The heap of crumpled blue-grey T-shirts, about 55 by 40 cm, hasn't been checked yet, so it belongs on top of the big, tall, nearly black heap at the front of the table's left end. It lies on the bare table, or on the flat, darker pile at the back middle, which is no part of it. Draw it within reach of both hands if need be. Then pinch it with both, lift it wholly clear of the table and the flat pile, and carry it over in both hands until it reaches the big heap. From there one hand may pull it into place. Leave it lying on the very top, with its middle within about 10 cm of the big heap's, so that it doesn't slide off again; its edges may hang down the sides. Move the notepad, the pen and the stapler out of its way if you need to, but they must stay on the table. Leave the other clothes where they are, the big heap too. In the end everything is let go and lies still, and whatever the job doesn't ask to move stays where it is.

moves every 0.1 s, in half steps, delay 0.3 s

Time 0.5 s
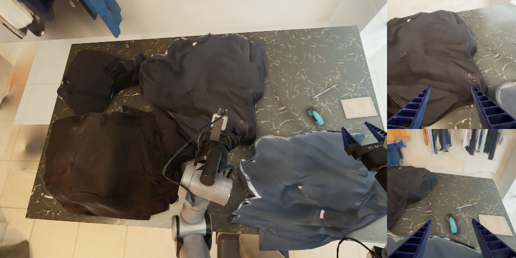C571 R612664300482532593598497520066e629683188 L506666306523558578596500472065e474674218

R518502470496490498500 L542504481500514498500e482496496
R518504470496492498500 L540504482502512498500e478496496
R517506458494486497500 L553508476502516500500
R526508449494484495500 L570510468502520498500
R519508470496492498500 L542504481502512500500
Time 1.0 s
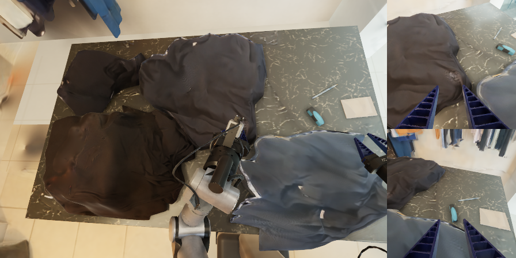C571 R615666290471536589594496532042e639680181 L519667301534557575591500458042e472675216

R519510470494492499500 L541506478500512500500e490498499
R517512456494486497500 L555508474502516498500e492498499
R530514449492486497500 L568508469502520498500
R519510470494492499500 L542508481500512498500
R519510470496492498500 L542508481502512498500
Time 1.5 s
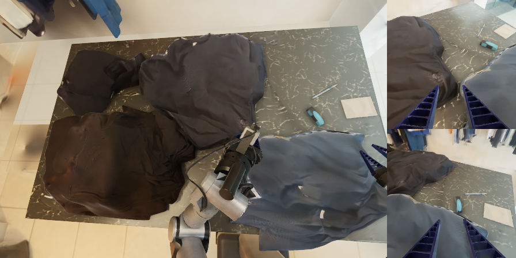C571 R618667280461540583589496545042e644677173 L532669295544556570585500447042e472675215

R515516455494486497500 L555512474502516498500
R526518449492486497500 L568516467502520498500
R518510470496492498500 L540508480500512500500
R518514470494492497500 L540514480500512500500e502500500
R515520457494486497500 L555516476502516498500e504502496
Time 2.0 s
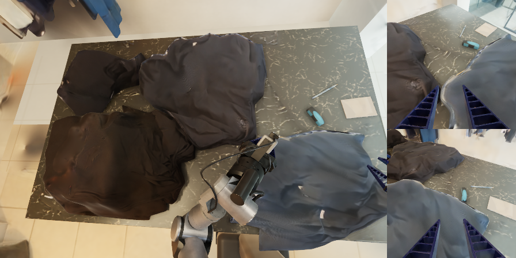C571 R622670269452545575583496556042e647674166 L546671288555553564576500435042e474677214

R524524452492484497500 L566522469502520498500
R515514472494492499500 L538516482500512498500
R515516474496492500500 L538520482498510498500
R512526461494486499500 L553526480500514500500
R517530458492488499500 L559530474500516500500e506502499
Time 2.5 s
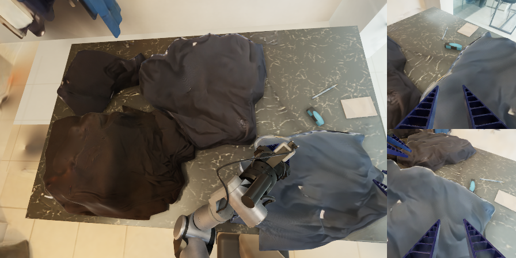C571 R625674259444549567576497565042e649672161 L558674283564552557567500426042e477678213

R512532463494490497500 L553532480500514498500e500502498
R509534471496490498500e505488474 L544532485502512498500
R507530477496492500500e505488474 L536532488500508500500
R506522485 L525524491
R503518490 L519520494500504500500
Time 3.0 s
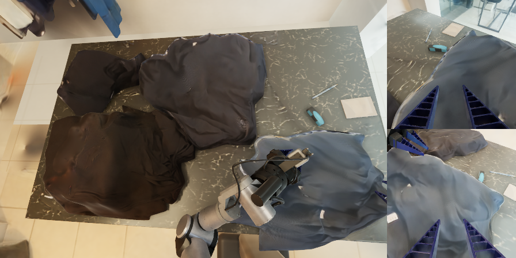C571 R628680251438553559568498573042e650670157 L571680278571550550558500418042e479679212

R501520492498498502500 L517520496e489494505
R501520492 L515520496e489494507
R499516492 L510514497500502502500
R499514494498498500500e503494490 L510512497
R500512496e505492493 L508508499500502500500
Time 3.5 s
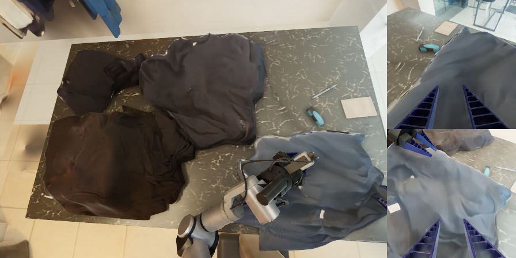C571 R629686247437554556566499575042e650669154 L577686276573550547555500416042e480680212

R502510496 L508508499
R500512496 L508510499
R500512496 L510512497500502500500e493496505
R500508498 L506508499e489494505
hold
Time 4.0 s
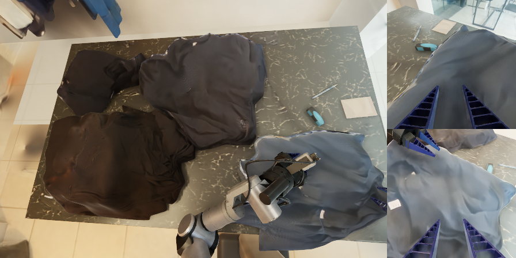C571 R629688246436554554565500576042e650669153 L579688276573550546554500416042e480680212

hold
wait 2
R504506498
R506510497
R504508496
R504508496500498500500
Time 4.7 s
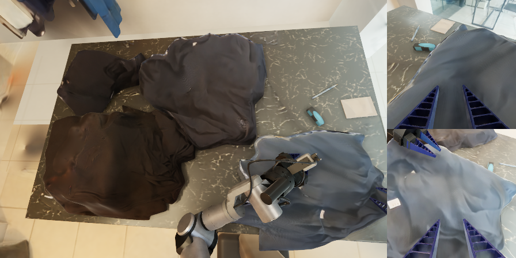C571 R629690246436554554565500576042e649669152 L580690275573550546553500415042e479679213

R507512495
R502508496
R500508498
R500512498
R500516498
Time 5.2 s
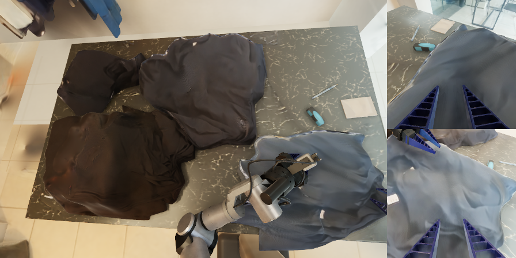C571 R630692245436554554564499577042e648670152 L580690275573550546553500415042e479679213

R500512500
R500510500
R500512500
R500516500
R500512500
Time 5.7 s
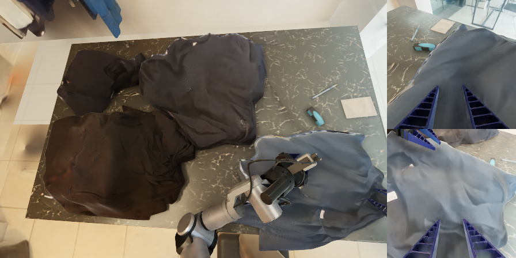C571 R630695245436554554564500577042e647670151 L580690275573550546553500415042e479679213

R500510500
R500514500
R500500500
R500500500
hold
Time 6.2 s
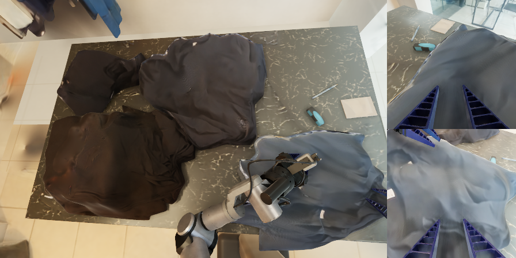C571 R630697245435554554564499577042e647671151 L580690275573550546553500415042e479679213

hold
R500502500
R500504500
R500504500502498500460
R500504500502500500460
R502506498498502500470
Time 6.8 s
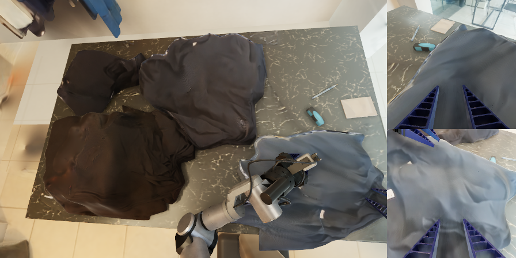C571 R630697245435554554564500577042e646671151 L580690275573550546553500415042e479679213

R504506498498502500488
R502504496498500500488
R502504496498500500488
R502504498
R502504498
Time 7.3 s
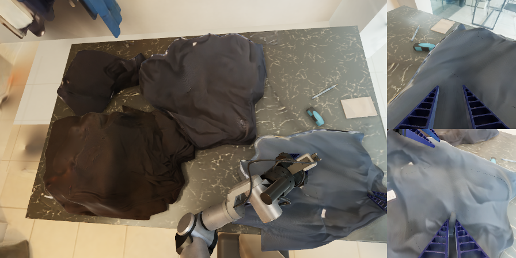C571 R630697246435553555564499577012e646672151 L580690275573550546553500415042e479679213

R502502498
R502502498
R502502498
R502502498
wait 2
L502504498
L504510498500498500500
L504510498
L504510496500496500500
L506510499
L507510495e496498502
L502510498e489496505
L500512502
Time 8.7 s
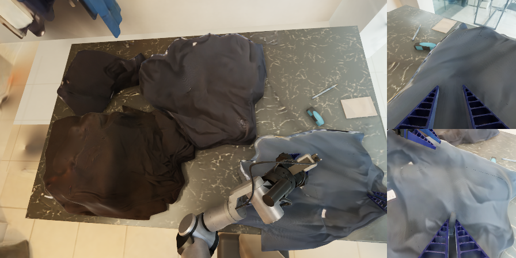C571 R630698246435553554564499577012e646672151 L581691275572550548555501416042e480680212

L500514500
L498514500
L498516500
L498516500
L498516500
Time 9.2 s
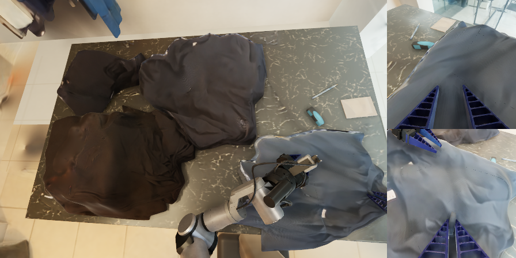C571 R630698246435553554564499577012e646672151 L582694275572550548555500416042e479680212

L498516500
L498516500e490498501
L498518498e490498501
L500500500500500500500
L500500500
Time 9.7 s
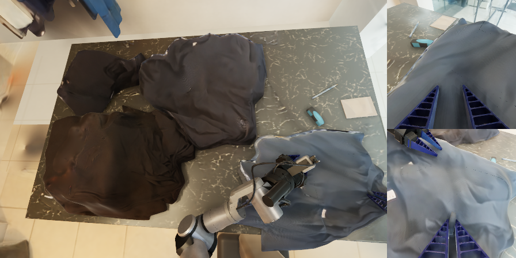C571 R630698246435553554564499577012e646672151 L582696275573549548555500416042e479680211

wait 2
L500504500
L500506500
L498506500500500500460
L498506500500500500460
L498508498500500502472
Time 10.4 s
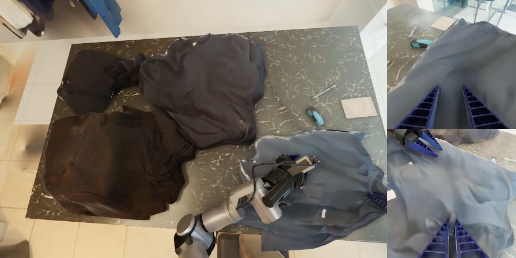C571 R630698246435553554564499577012e646672151 L582696275573549548555500416042e478680211

L498508498500500502491
L498506498498500502491
L498506498498500502491
L498506498
L498504498
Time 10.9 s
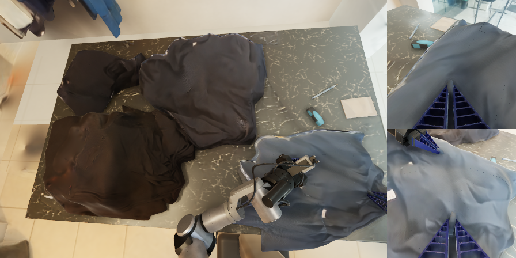C571 R630698246435553554564499577012e646672151 L582696276573548548555501416009e478680211

L498504498
L498504498
L498504498
L498504498
L498504498
L498504498
R500490498 L498492500
R500476498 L498480500
R500444500 L498446502
R500420502 L498416504
R497396506 L497390506
R495380507 L499370506506500497491
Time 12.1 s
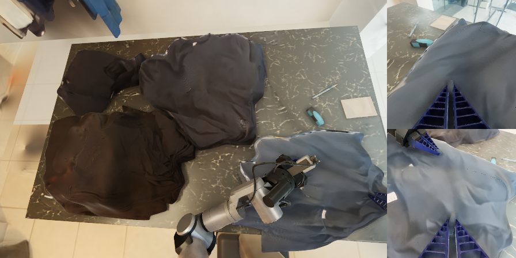C571 R630695245435554554564501577012e648670152 L582695275572550547555500416010e478679213

R489374509504498496490 L499358506507500495491
R487376509504496496490 L497358506507502495491
R477378511504494498490 L491358509507500495491
R472380515e549420532 L487356509507500493491
R462384518502494498490e545412533 L475360511507500493491
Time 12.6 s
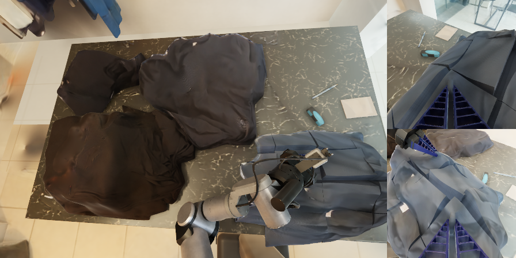C571 R629669246436555554565501576011e658660157 L578672276570553547556499417010e481669224

R457390521 L466366514507498495491
R446396528502494500490 L451378521506496497491
R436404531502492500490 L443382522507496495491
R424416536502490502491 L429398524505494494491
R415428541502490502491 L419410525504492496491e431430504
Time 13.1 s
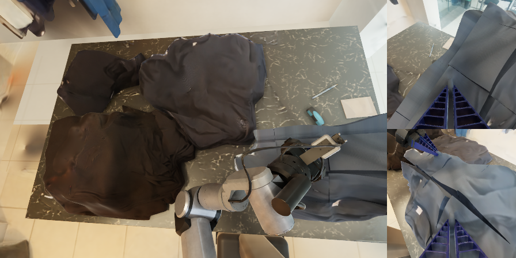C571 R621641250435556551562500579010e668640167 L570643279569553549558500418010e481653236

R420450535502492502491 L423432521504492496491e422442495
R430466530502492500491 L433448521507492495491
R435476527500492500491 L440458517505494494491
R456480517 L460466512505496494491e457476487
R456486515500496502491e485440504 L461470510504496496491e450476482
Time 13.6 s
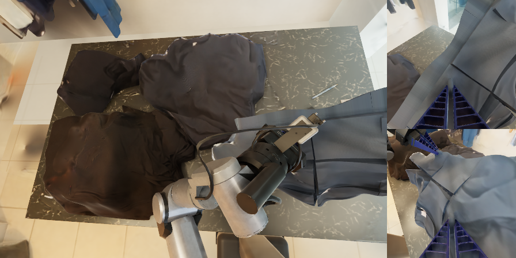C571 R603624259431556547556500583010e670617177 L550626284566553553563500422009e469638238

R439488521500494502491e456368481 L446474514504494496491
R431484524502494500491 L436472515504494496491
R461494522 L463474506505498494491
R456500519498496500491 L459478507504498496491e461488475
R439496519500494502491 L443480510504496496491e449486466
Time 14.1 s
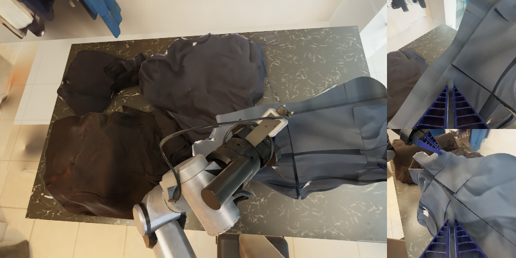C571 R588621265428555542550500586010e664593178 L535622288563553557567501426009e457634233

R427494524502494500491e465466544 L432478514506492497491
R450498514e482490536 L457480509506494497491
R448498514500494502491 L455482509504494496491
R436500517500492502491 L443484508504494496491
R425500520500492500491 L430484510504494496491e462498463
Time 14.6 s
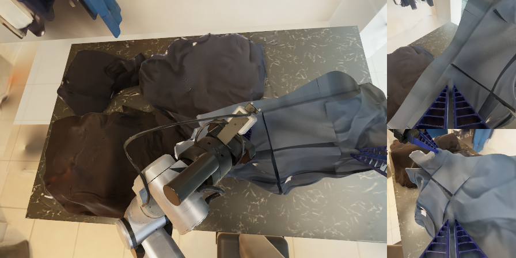C571 R575621270428556540548499588010e653577183 L521622290560554559570501428009e448633227

R448498512e484500538 L455484507506496497491e469494470
R448498512502494500491e487508541 L455484507506494497491
R434500515502492504491 L443486506506494497491
R424502518500492502491 L431486508504494498491
R448500512 L455486505504496496491
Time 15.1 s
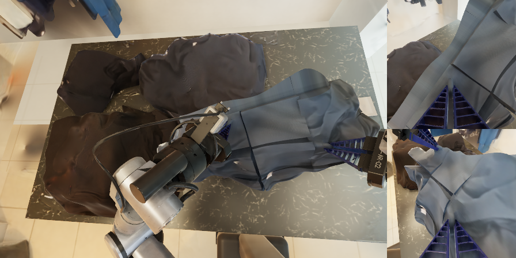C571 R562623274426557536543499590010e646573193 L507622291557554562573501432009e441633220

R447500510502496500491e480508538 L453486503506494497491
R434504513502494502491e475514547 L441490503506494499491e476500467
R420504511500490502491 L429490504506492499491e474496463
R447500510500494502491 L453488503504494496491
R445502508500494502491 L453488503504494498491
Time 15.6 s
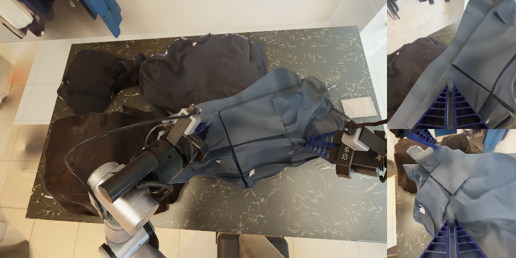C571 R548625278425558532539499592010e639573203 L492623292553554565576502435009e436635214

R433506508500494502491e467516543 L441490501506494499491
R420508509502492500491e460520550 L429492502506492499491
R445502506500494502491 L453490503506496499491
R445504504500494502491 L454490501506496499491
R433506505500494502491 L442490499506494499491e483494470
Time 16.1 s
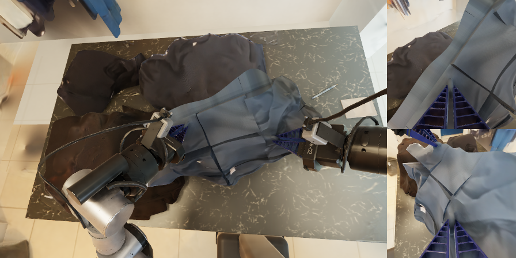C571 R533628281424558528533499594010e630575213 L476626292549554568580503440009e432635207

R421510505500492502491 L430494498504492498491e484494466
R443502504e467520528 L454488501506494499491
R444506500500494502491e467522528 L452496499504494500491
R430516494498492500491 L436502495504492502491
R419524491496490500491 L424506493502490502491
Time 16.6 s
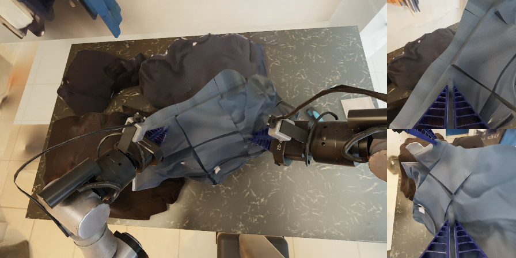C571 R519631284423558524529498596010e619579222 L462627291546554571582504444009e429636201

R441518487496492500490 L448500496502494500491e491492477
R443520488496492500491 L450500496502494500491e489492475
R440518483503494506490 L438498495506492503491
R456510481501496508490 L456492497506494501491
R484502482e507524513 L484488502
